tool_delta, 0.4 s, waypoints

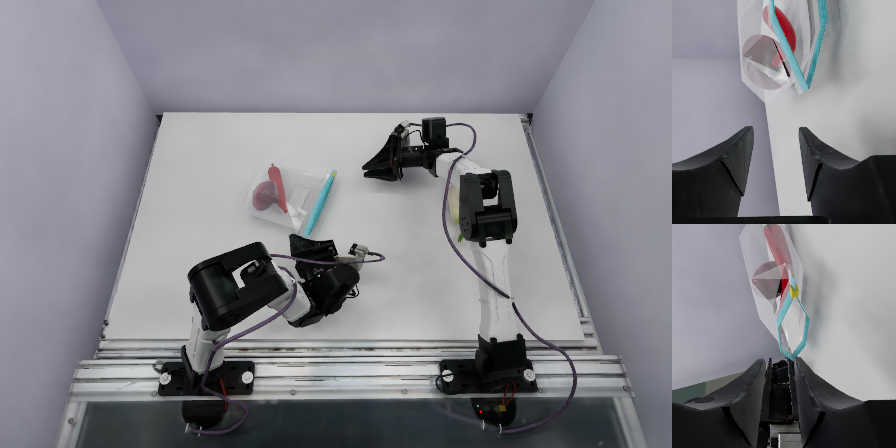R 87 890 686, -96 24 12, 23 97 -11, 25. L -90 900 469, -22 19 96, 21 97 -14, 39. Camera 967, 0 86 50, 100 0 0

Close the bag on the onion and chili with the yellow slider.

R507508521499502499501 L504496501500501498499
